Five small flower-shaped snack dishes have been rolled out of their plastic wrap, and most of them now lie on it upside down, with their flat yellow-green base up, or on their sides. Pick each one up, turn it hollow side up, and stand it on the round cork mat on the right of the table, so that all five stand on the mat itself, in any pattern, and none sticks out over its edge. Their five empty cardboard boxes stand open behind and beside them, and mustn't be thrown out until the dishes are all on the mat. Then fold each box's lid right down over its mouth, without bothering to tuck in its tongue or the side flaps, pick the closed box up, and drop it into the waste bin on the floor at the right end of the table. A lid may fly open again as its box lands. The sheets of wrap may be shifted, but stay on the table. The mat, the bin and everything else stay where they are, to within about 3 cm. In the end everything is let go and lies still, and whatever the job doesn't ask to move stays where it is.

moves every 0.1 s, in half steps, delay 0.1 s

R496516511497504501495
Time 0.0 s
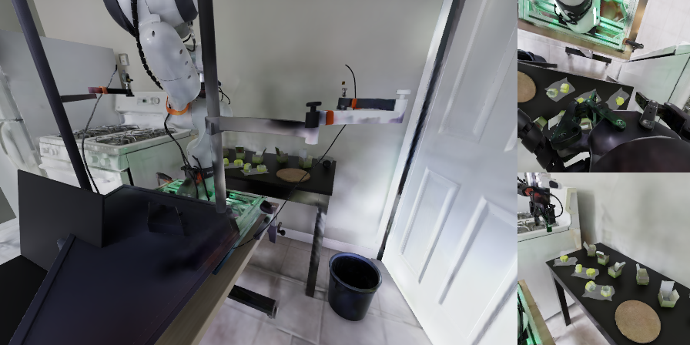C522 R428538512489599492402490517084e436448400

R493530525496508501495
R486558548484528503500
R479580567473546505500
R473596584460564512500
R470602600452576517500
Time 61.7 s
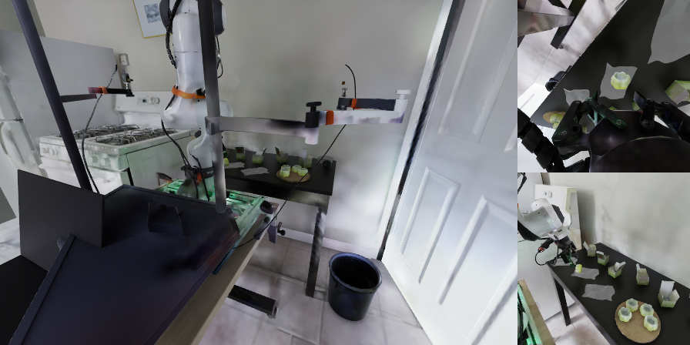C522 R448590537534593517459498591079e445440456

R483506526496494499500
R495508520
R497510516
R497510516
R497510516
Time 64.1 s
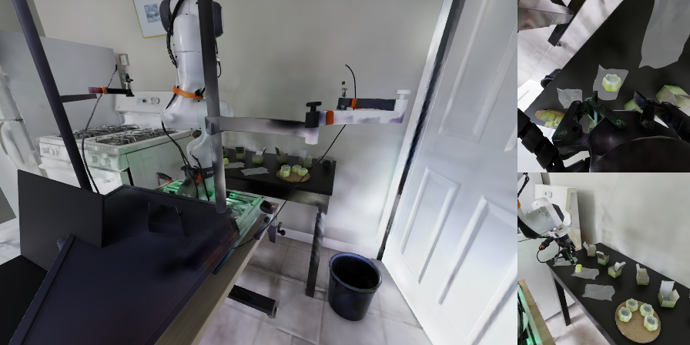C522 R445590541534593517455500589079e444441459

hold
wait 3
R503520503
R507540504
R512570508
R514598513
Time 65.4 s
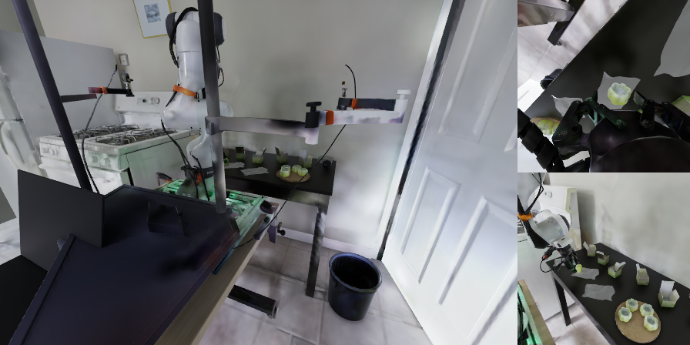C522 R448603540536592516455502589079e442446472

R497518520502500505500
R496516518502500505460
R497516516502500505460
R498516512502500505460
R501514509501500503460
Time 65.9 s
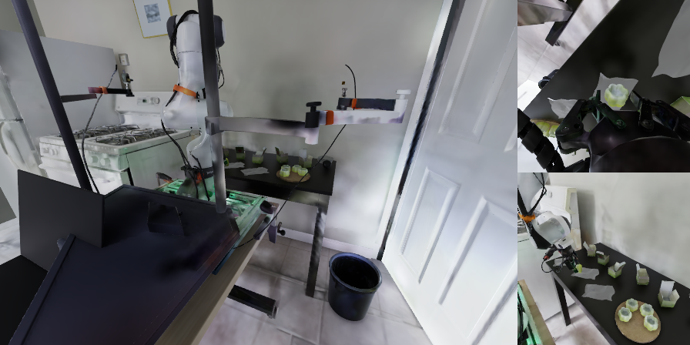C522 R448604541535592517455501589063e442447474

R501510504499500502460
R499504502500500500460
R498506499500500500460
R499504497500500500460
R499504497
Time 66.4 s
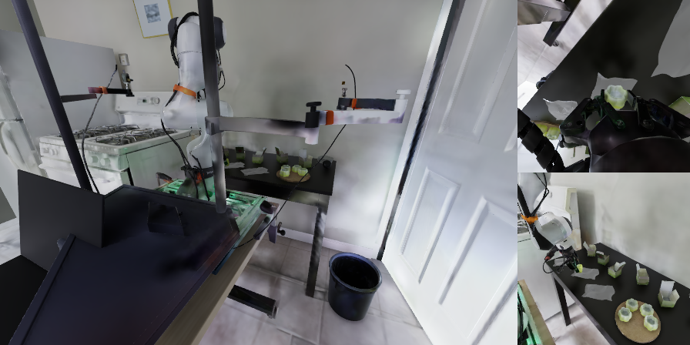C522 R448605543534592517455500589050e442448476

R499504497
R501490496497502501490
R504474495
R522462484494512511490
R541448474492520518490
R566442457488532528490
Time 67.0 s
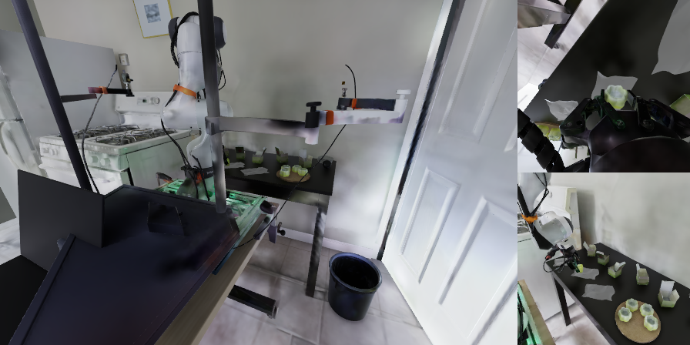C522 R449605543533593516457500590050e442448476

R580440441488538534490
R581446431491540539490
R579452425493540540490
R575458424496542543490
R571462423497544546490
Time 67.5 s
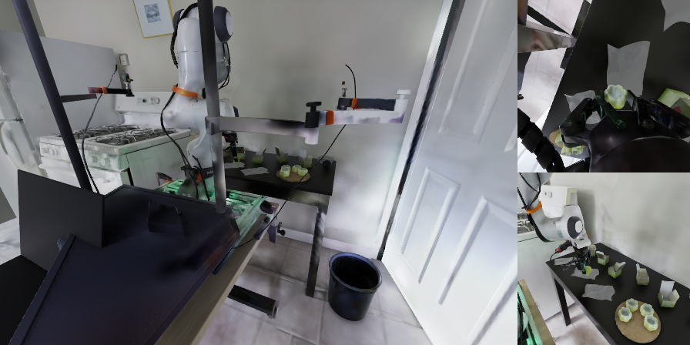C522 R468599537513599502486500599050e451444466

R579464419500548549490
R584466415501552553490
R590464417507556560490
R592462424514558564490
R594460435524560565490
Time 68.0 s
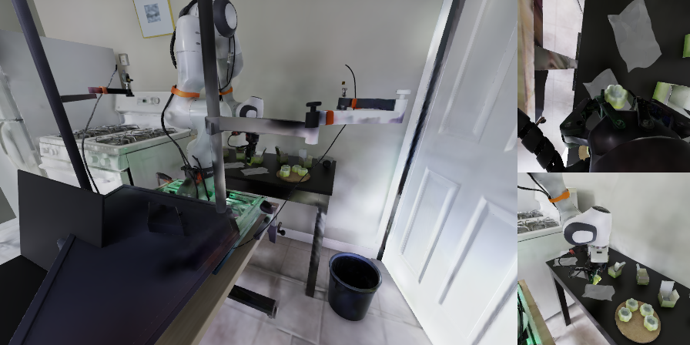C522 R487596525488599502520500598050e456442460

R595462446530562565490
R598466455538564562490
R602472463543564559490
R606478469549564555490
R613480473553562550490
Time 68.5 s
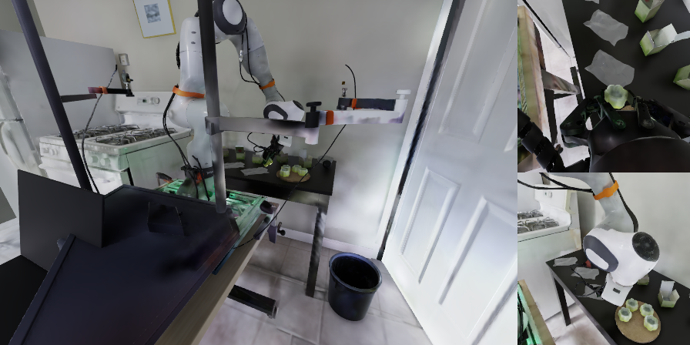C522 R514592507460585534566501576050e469445457

R619484475557562543490
R626486478561564538490
R625490482564562530490
R624494483564560524490
R603502495556546515490
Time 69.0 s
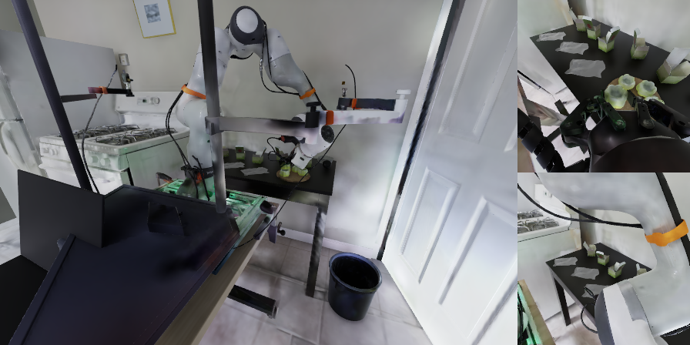C522 R537592495467559574592502539050e489455459

R585508506548536508490
R552520526537520504490
R531528540527510501490
R516522546520502498490
R512512546518500496490
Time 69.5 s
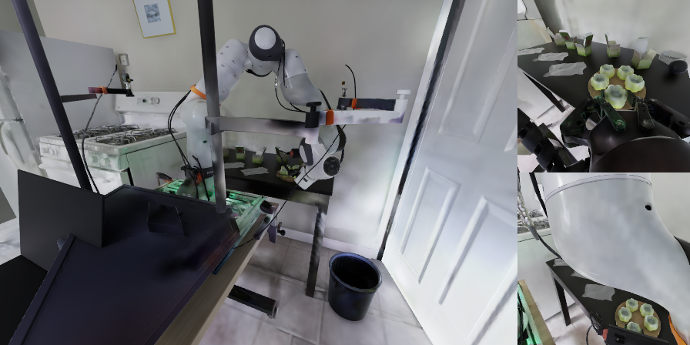C522 R549601489481543588598504520050e505469458

R513496542516500495490
R513492536515500494490
R512496534512502496490
R510500533512502496490
R510500533512502496490
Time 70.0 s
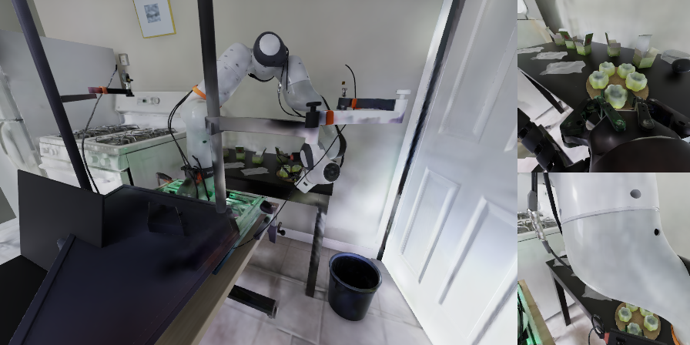C522 R549604491480541589598503521050e508473459

R509500530510502495490
R509500530510502495490
R509500530510502497490
R509500530510502497490
R509500530508502496490
R509500530508502496490
R509500530508502496490
R505496516508502496490
R500492500508502496490
R503492510508502496490
R505492521508500496490
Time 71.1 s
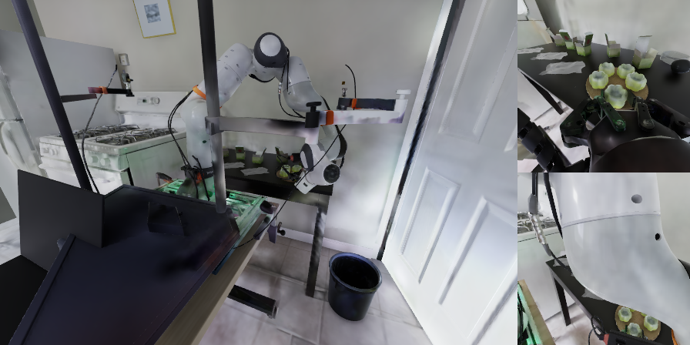C522 R549604491480540590598503521050e508473459

R505492529508500496490
R506492538508498496490
R507492536508498496490
R507492536508498496490
R505492534508500496490
R503492533508500496490
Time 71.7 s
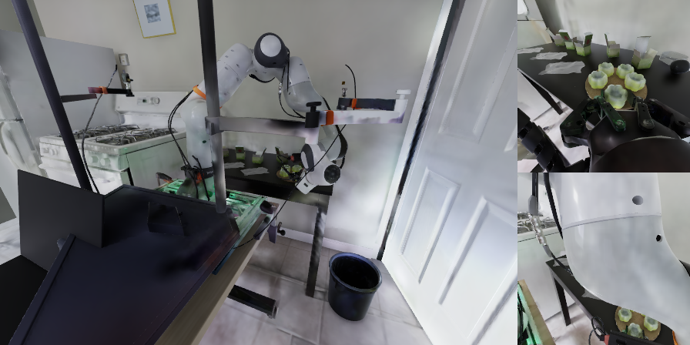C522 R550604491480539590598502521050e509474458

R503492533508500496490
R503492533508500496490
R503492533508500496490
R503492533508500496490
R501488515508500496490
R500484500508500496490
R501484511505500498490
R501484522503500499490
R500484530
R502484537500498500490
R502484537
R502484537
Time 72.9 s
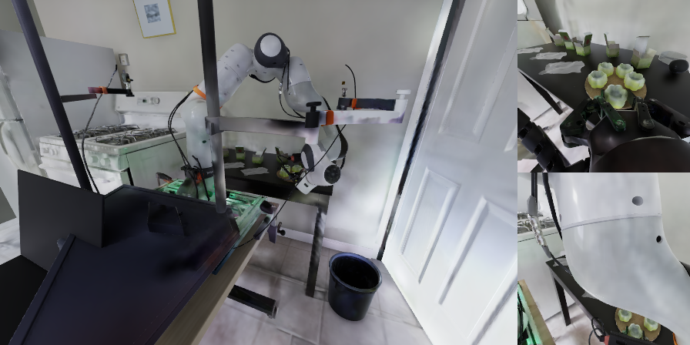C522 R550604490480539590598502520050e509474458

R501484534
R499484534
R500484532
R498484529
R500484523
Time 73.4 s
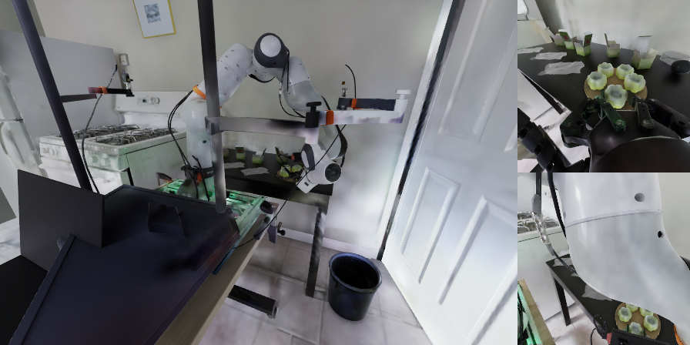C522 R550604492479540589598503522050e508474459

R501484515
R503484510
R504484506504504499490
R503486503
R499488502
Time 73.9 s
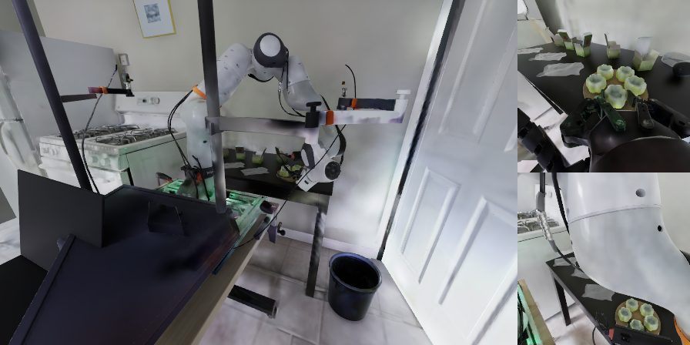C522 R550603495479540589598503522050e508473460

R498490499
R496492499
R498496499
R499496497
hold
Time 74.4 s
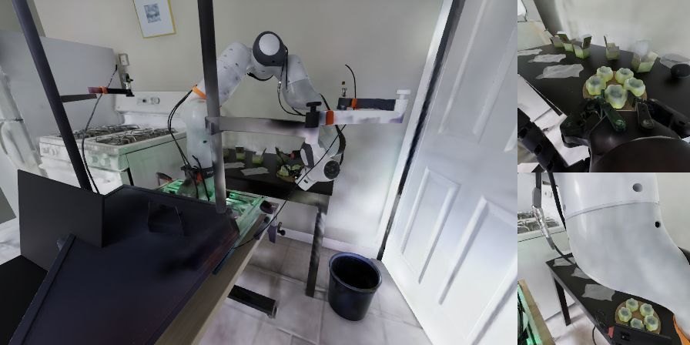C522 R550602495480540589598503521050e507472460

hold
hold
hold
hold
hold
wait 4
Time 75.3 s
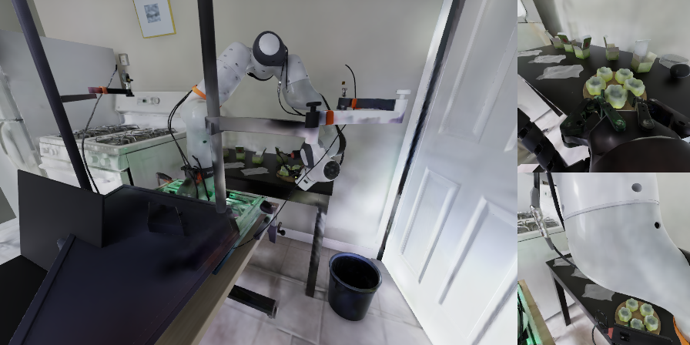C522 R550601495480539590598503521050e507472460

R500506500
R500510500
R500514500
R500518500
R500518500501500498524
R501518498501500498524
R501518498499500497524
R503518499498500499517
R503502491498500499509
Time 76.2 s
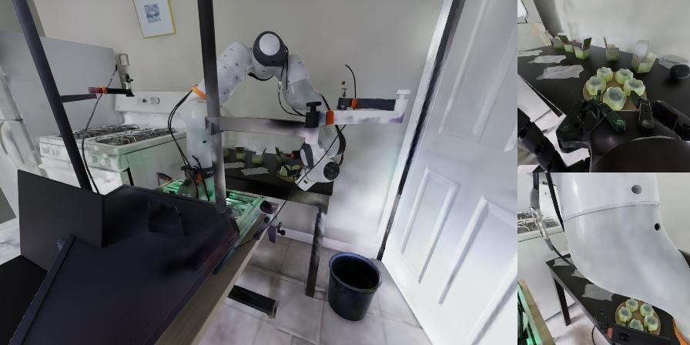C522 R550601495480538590598502521069e507472459

R505488480
R509472474496496499500
R510454472494490498500
R511446493484474497500
R513444517475460493500
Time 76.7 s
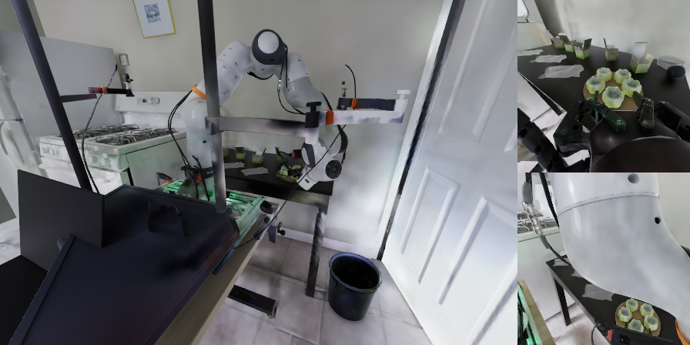C522 R551599492479539590598501522074e506470459

R517450550462444487500
R518460576451432481500
R521474592446424473460
R524482597446422467460
R529488595448422461460
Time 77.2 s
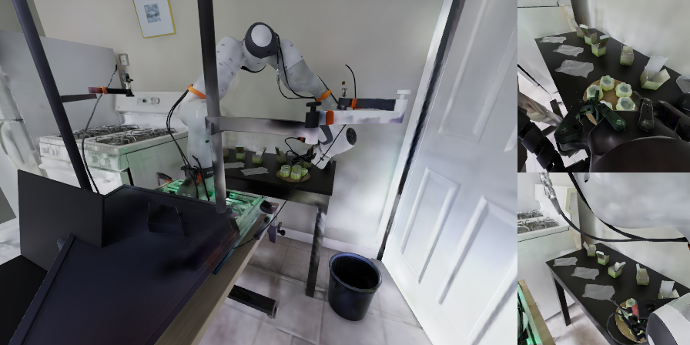C522 R552589501457555572586499552071e499465463

R533492589452424456460
R536494591459424452460
R540494592464424450460
R543494597470424447465
R546496600475424445473
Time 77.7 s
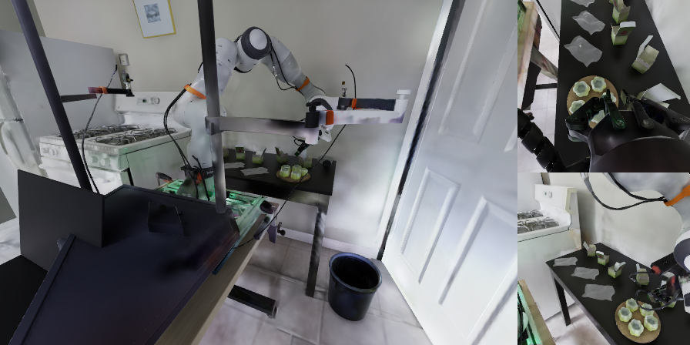C522 R555583522450583527545498589022e490464476

R546496607482422443482
R546496611487420440491
R546494617495420441500
R547490622499420442500
R546486619502428450500
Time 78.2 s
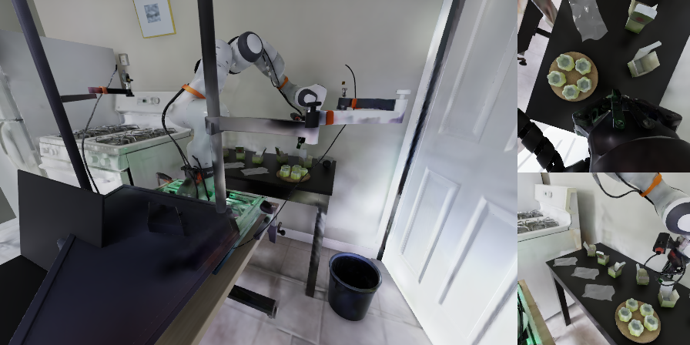C522 R560580542476597502498498600000e482465485

R543484616503436454500
R540488594503454467500
R535492577501468477500
R529498550499480485500
R527502533498486487500
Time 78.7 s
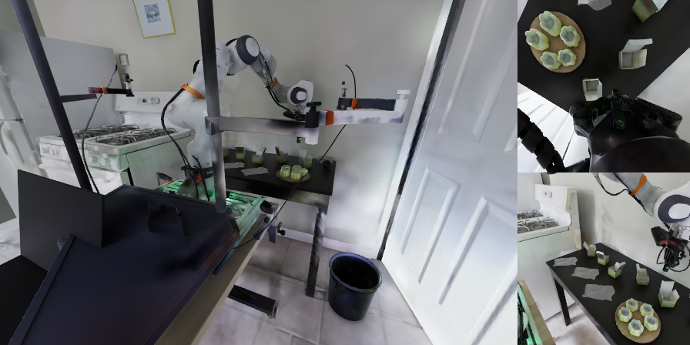C522 R564576559495600501469497595000e478466489

R520506522498490489500
R517506519497490490500
R515506518496492492500
R514504520496492492500
R511506517498494493500
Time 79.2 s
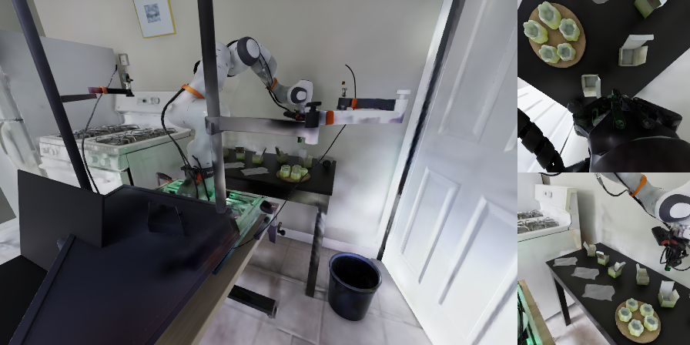C522 R566576560497600501466498594000e478468490

R506506513499496496500
R502504507
hold
R501496498
R501496496
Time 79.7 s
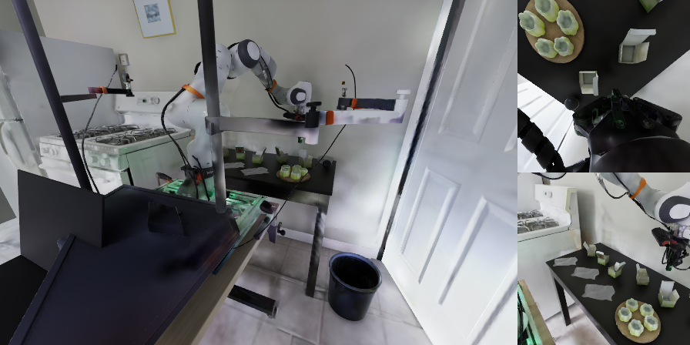C522 R567577563500600500463500593000e479470492

R499496496
R499496496
R499498497
R497498497
R496498499
R496498499
R496498499
R496498499
R496498499
R496498499
R496498499
R496498499
R496498499
R496500499
R496500499
R496500499
R496500499
R496520494
R496538492
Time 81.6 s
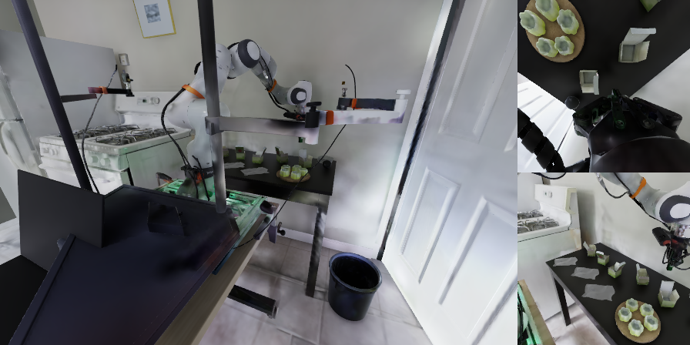C522 R567576562500600500464500593000e479469492

R498564487500498500500
R503584486501496498500
R512578477
R522564467
R533536452
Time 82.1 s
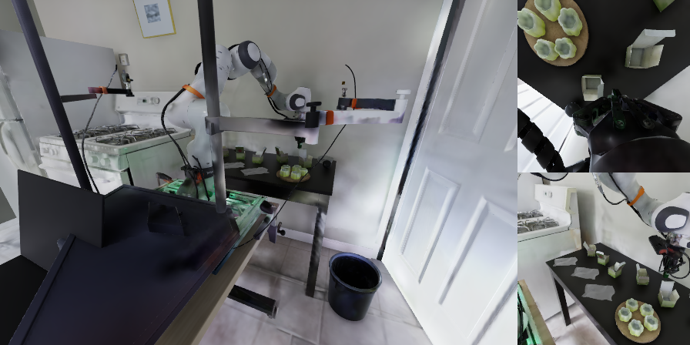C522 R566585558500600498462502593000e479470492

R540514440506500500500
R542520432506500500500
R539532429508502501500
R526546448508502501500
R517558468506502500500
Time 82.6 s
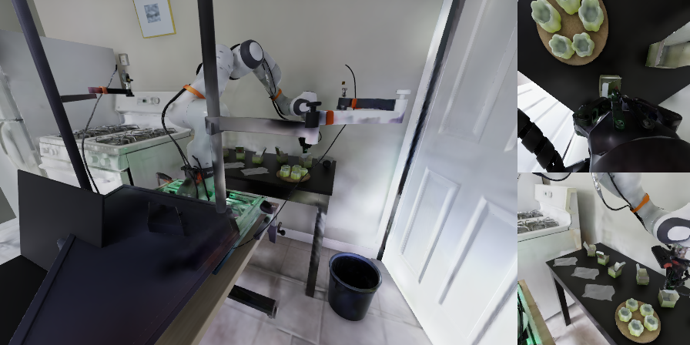C522 R573591544500600497462502592000e482470490

R507552492506500500500
R506546506
R509540511
R513536513505502498500
R516528510505502498500
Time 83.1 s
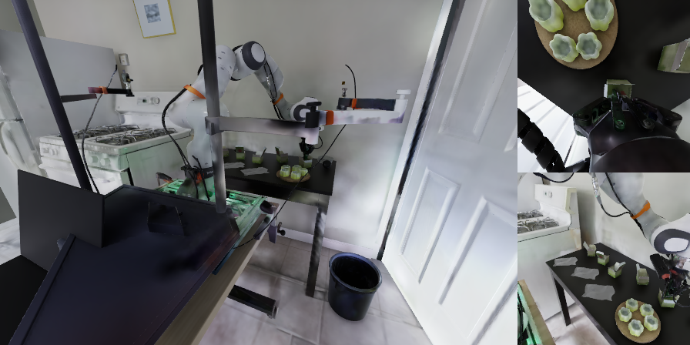C522 R572598540499600498461502592000e484472490

R516522510505502498500
R511502517505502498500
R509486522505502498500
R509486522505502498540
R510488520504502499540
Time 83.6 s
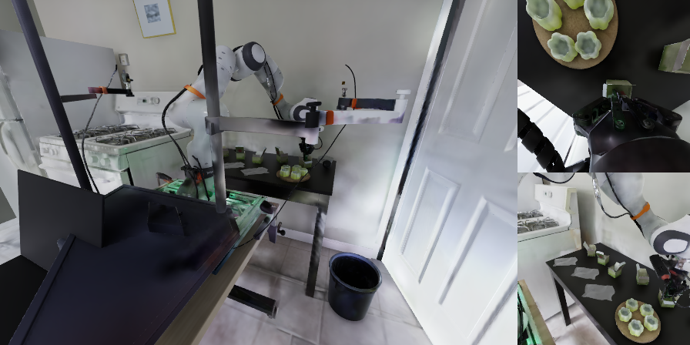C522 R572598541500600498461502592001e484472490

R509494518504502499540
R508498513504502499540
R508500513503502499540
R508500513503502499540
R509500511503502499540
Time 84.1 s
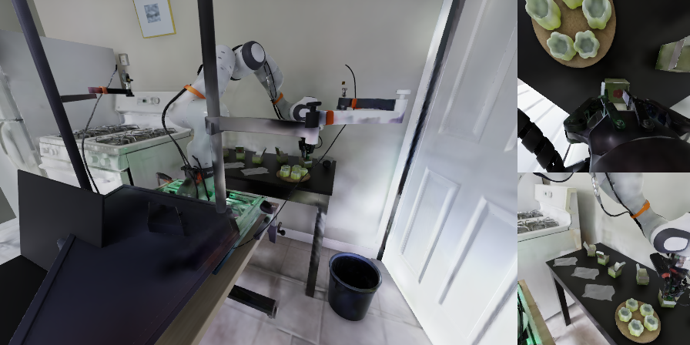C522 R572597542500600499461501592040e484471490

R509502510502502501540
R509518505502504501532
R508532503502502501523
R506548500500502500515
R506560502500502500507
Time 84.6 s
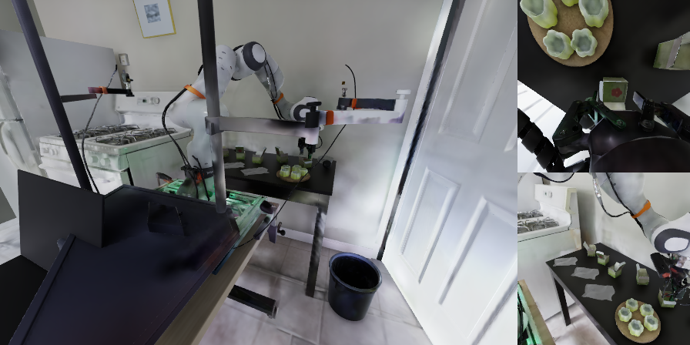C522 R573598543499600500462499592081e485472490

R508558503
R509550505
R509534503
R509520505
R509510505
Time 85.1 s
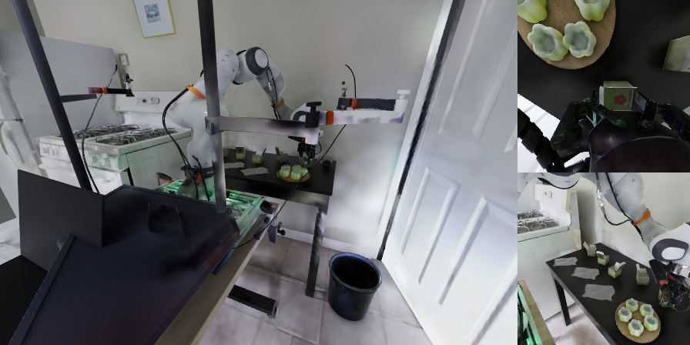C522 R572605543499600500462500593084e487476491

R507506504
R507506504501498498460
R506508502501498498460
R504508501501498498460
R504508501501500498460
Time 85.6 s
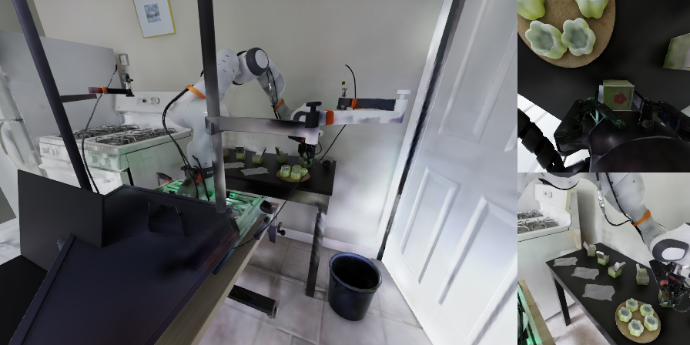C522 R573606543500600500462500593068e487476491

R502506501500498500460
R501506496498498499460
R501506496498498499460
R501506496498498499460
R501506496
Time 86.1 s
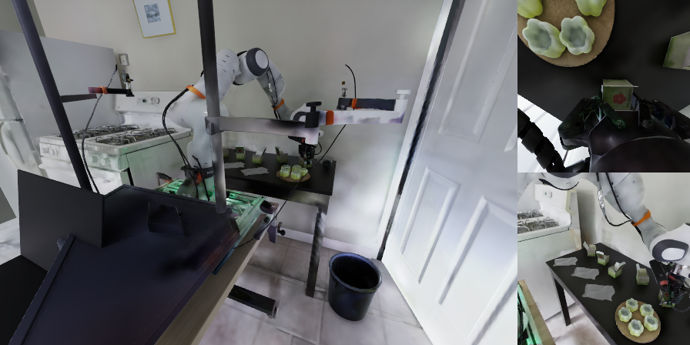C522 R573606544500600501462499593057e487476491

R501506496
R501488496
R501468496
R502440494
R503412492
R509396467497496501490
R514390439497494503490
R534398395496490505490
R548410360496488505490
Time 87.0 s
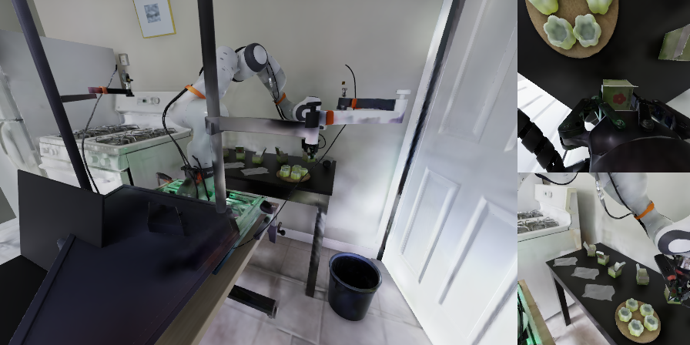C522 R579595542503600502461499592057e487472488

R560428332496486507490
R562440320496486507490
R562454320496484507490
R560462326496484505490
R560470332496484505490
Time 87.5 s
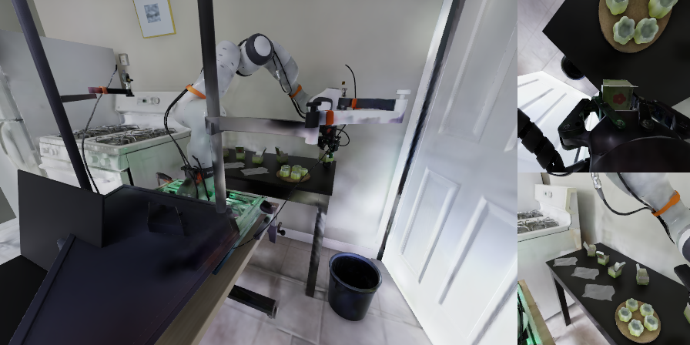C522 R597586512502600502454499589057e494468477

R562474337496484505490
R569478342496482505490
R577486345496482505490
R582498348496484505490
R586510350498484506490
